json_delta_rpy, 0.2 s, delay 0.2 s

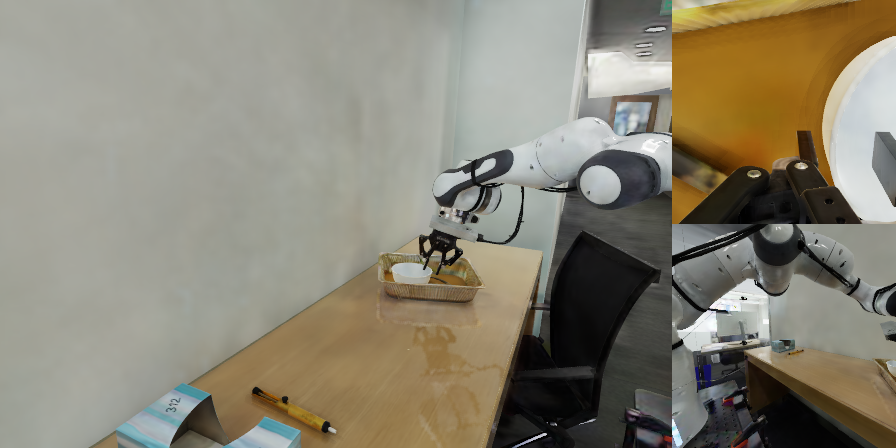R 728 -368 83, 27 8 -96, 91 29 28, 37. Camera 314 767 499, 55 -80 -23, -82 -57 1

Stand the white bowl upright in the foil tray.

{"arm": {"position": {"x": -6.6, "y": -2.1, "z": 24.9}, "rotation": {"roll": -0.2, "pitch": 0.0, "yaw": 0.0}, "grip": 0.80}}
